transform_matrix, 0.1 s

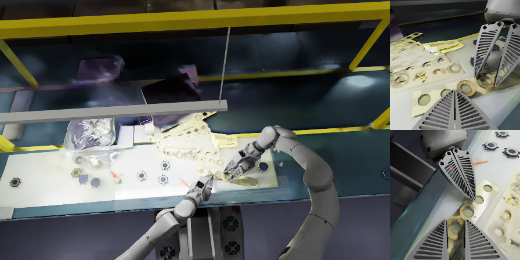R 480 -160 31, -23 53 -82, 92 39 0, 33. L 484 -77 19, 67 -47 -57, -57 -82 0, 0. Camera 36 36 1301, 49 -3 -87, -7 -100 0
right matrix: -0.321 0.920 -0.226 0.480 0.754 0.392 0.527 -0.160 0.573 -0.001 -0.819 0.031; gripper: 0.033
left matrix: 0.470 -0.574 0.671 0.484 -0.327 -0.819 -0.472 -0.077 0.820 0.002 -0.572 0.019; gripper: 0.000

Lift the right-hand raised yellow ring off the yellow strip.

right matrix: -0.318 0.921 -0.225 0.486 0.755 0.389 0.528 -0.166 0.574 -0.002 -0.819 0.038; gripper: 0.029
left matrix: 0.470 -0.574 0.671 0.484 -0.327 -0.819 -0.471 -0.077 0.820 0.002 -0.572 0.019
